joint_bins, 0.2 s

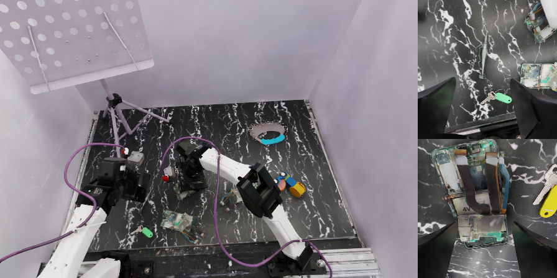R joints 45 133 109 -53 -19 -57, 328 54 27, -7 36 -93, 97 23 2, 73. L joints -11 62 54 -48 2 6, 252 254 159, 56 -14 -82, -29 -96 -3, 76. Camera -93 -18 974, 56 0 -83, -4 -100 -3

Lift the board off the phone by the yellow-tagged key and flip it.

128 130 127 129 127 128 200 128 128 128 128 128 128 212
